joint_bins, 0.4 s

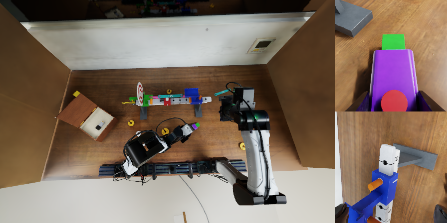R joints 0 69 80 -69 0 86, 291 -249 291, 54 0 -84, -84 -10 -53, 69. L joints -57 115 34 52 2 3, 232 -121 27, 44 -74 -50, -86 -51 0, 38. Camera 40 22 909, 35 0 -94, -3 -100 -1

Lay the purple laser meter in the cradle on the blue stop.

128 128 128 128 128 128 191 134 61 157 19 131 136 71
